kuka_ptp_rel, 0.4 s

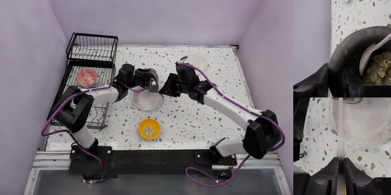R joints 37 79 58 -20 -8 45, 275 -31 169, 51 56 -66, 10 -80 -60, 10. L joints -31 93 47 27 21 71, 392 32 158, 57 -76 -31, -52 -4 -85, 17. Camera -195 32 942, 49 1 -87, 4 -100 1

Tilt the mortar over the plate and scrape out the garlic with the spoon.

R: PTP_REL {A1 -2.98, A2 7.49, A3 8.69, A4 -7.11, A5 -5.64, A6 -1.69}
R: GRIP(0.0)
L: PTP_REL {A1 -0.09, A2 0.07, A3 -0.02, A4 0.18, A5 -0.35, A6 0.00}
L: GRIP(0.0)
